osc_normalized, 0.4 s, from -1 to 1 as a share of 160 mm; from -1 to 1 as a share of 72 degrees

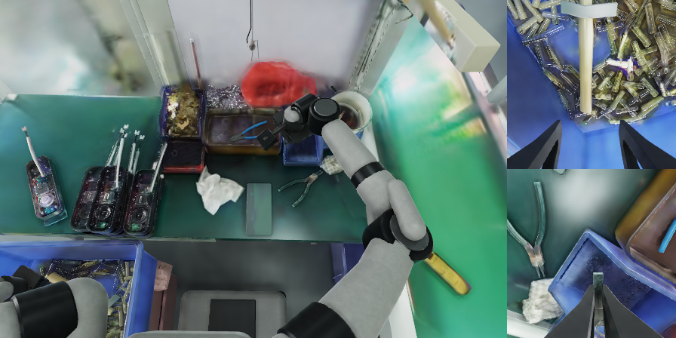R 547 -196 385, 7 0 -100, 82 57 5, 6. L 134 466 277, 0 1 -100, -91 42 0, 47. Camera 79 -97 1108, 46 1 -89, 1 -100 0

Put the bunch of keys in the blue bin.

[0.194, -0.253, -0.323, -0.005, -0.008, -0.005, 0.98, 0.000, 0.000, 0.000, 0.000, 0.000, 0.000, -0.07]
